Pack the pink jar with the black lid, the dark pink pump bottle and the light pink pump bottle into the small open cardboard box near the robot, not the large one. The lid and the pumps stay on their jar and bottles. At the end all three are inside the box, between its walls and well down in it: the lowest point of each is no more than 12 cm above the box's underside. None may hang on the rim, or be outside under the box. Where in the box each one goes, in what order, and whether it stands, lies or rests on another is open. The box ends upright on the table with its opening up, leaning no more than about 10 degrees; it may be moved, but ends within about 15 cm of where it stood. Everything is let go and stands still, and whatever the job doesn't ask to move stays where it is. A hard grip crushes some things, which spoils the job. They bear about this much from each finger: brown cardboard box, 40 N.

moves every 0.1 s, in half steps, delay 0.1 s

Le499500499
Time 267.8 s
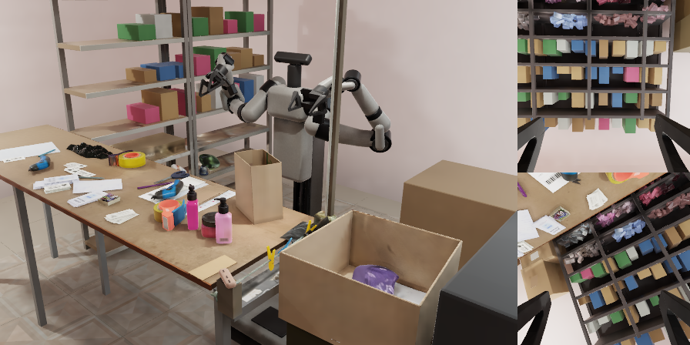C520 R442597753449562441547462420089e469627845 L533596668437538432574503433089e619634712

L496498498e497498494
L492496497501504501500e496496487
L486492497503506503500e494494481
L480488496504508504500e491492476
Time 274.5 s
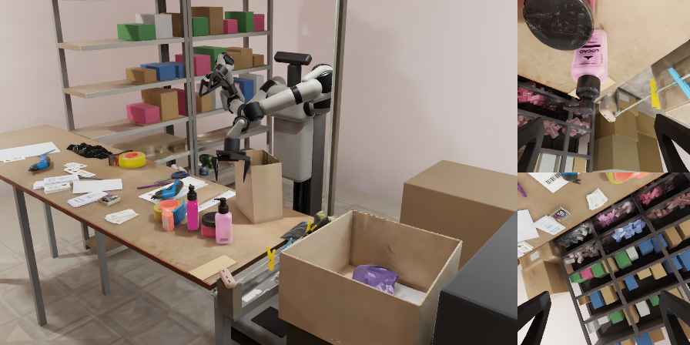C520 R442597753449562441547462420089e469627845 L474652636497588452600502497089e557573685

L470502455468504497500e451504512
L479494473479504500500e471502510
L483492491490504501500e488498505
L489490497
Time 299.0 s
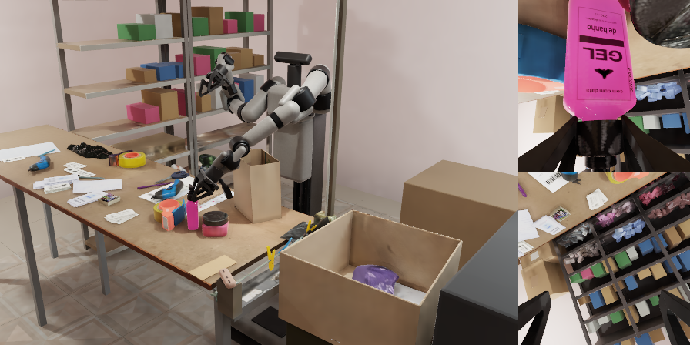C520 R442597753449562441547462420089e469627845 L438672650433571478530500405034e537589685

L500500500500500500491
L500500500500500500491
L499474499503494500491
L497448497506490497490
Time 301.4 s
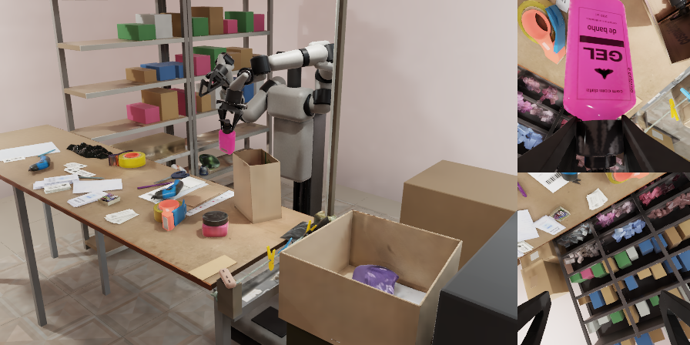C520 R442597753449562441547462420089e469627845 L472612664480597487597518485034e564552702

L566500522519466491490
L566502522519466491490
L566506522519466491490
L561506520516468494490
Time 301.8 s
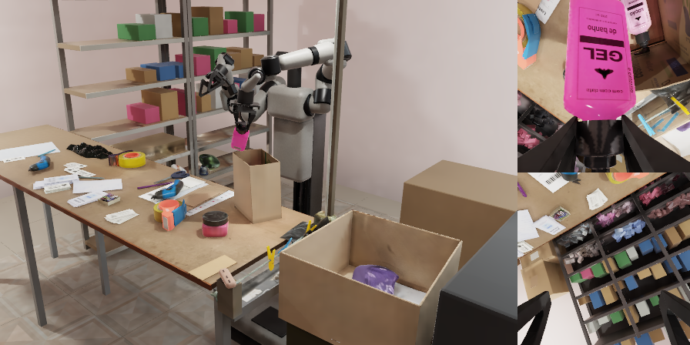C520 R442597753449562441547462420089e469627845 L485614668489599497599511511034e572550705

L539502513510480496490
L532498511509484498490
L531500513510484496490
L533502513510484496490
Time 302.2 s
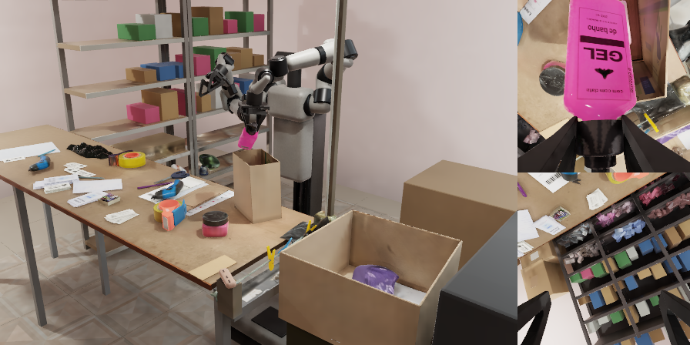C520 R442597753449562441547462420089e469627845 L493615672492600504596507526034e578550708

L525502507507488496490
L520500507506490497490
L515500508504492499490
L515500508504492499490
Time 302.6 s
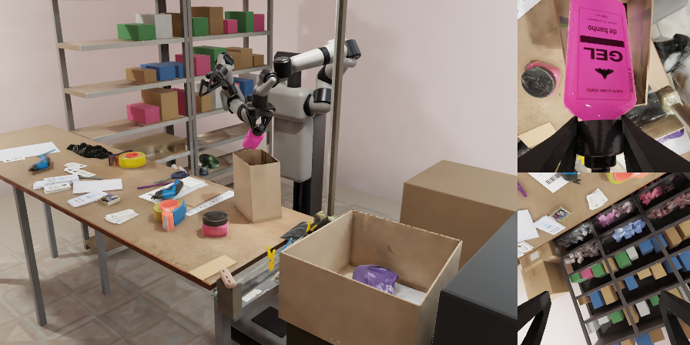C520 R442597753449562441547462420089e469627845 L498617673494599508594503534034e581550709

L517500506506492497490
L514498506503492497490
L513498505503494497490
L511498506504494499490
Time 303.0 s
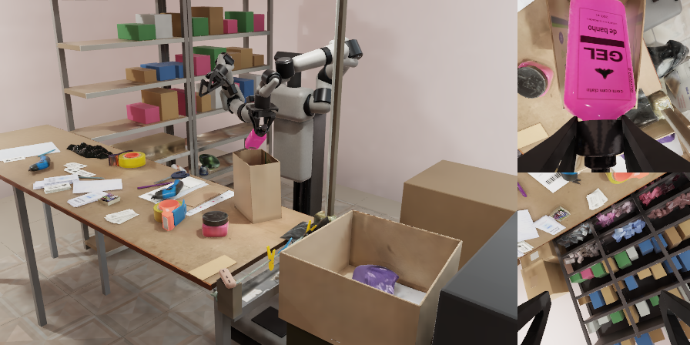C520 R442597753449562441547462420089e469627845 L500617674495599510592500538034e582550710

L508498503
L506498503
L503498503
L503496503
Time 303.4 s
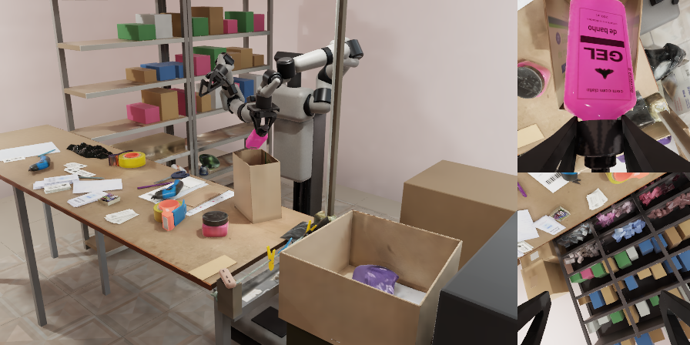C520 R442597753449562441547462420089e469627845 L501618674495599512592500540034e583550710

L501496501
L501496501
hold
hold
hold
